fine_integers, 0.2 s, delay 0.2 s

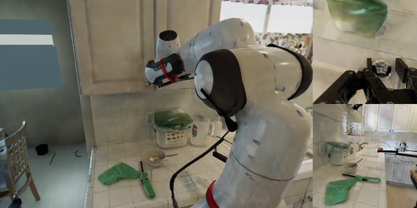R 671 -7 521, 70 -14 -70, -5 97 -24, 42. Camera -268 257 730, 92 -22 -31, -24 -97 0
67113,-749,52124,-1737,23550,-2687,4217

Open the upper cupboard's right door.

68061,-1116,52392,-1691,23353,-2953,4152
